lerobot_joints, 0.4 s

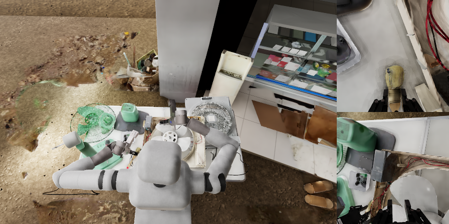R joints 59 33 -64 -105 140 32 -69, 430 13 209, 27 45 -85, 16 -89 -42, 22. L joints -8 68 46 -123 -91 50 31, 274 213 21, 17 -26 -95, -42 -89 17, 23. Camera -157 -31 1347, 51 0 -86, 2 -100 1
{"right_j1.pos": 58.9, "right_j2.pos": 32.8, "right_j3.pos": -64.2, "right_j4.pos": -105.0, "right_j5.pos": 140.2, "right_j6.pos": 31.6, "right_j7.pos": -69.0, "right_grip.pos": 32, "left_j1.pos": -8.4, "left_j2.pos": 68.0, "left_j3.pos": 45.9, "left_j4.pos": -123.0, "left_j5.pos": -90.7, "left_j6.pos": 50.5, "left_j7.pos": 30.8, "left_grip.pos": 32}

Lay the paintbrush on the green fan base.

{"right_j1.pos": 57.3, "right_j2.pos": 26.3, "right_j3.pos": -66.8, "right_j4.pos": -103.0, "right_j5.pos": 137.0, "right_j6.pos": 26.5, "right_j7.pos": -69.6, "right_grip.pos": 32, "left_j1.pos": -9.0, "left_j2.pos": 78.7, "left_j3.pos": 39.6, "left_j4.pos": -129.5, "left_j5.pos": -105.5, "left_j6.pos": 48.3, "left_j7.pos": 36.4, "left_grip.pos": 12}
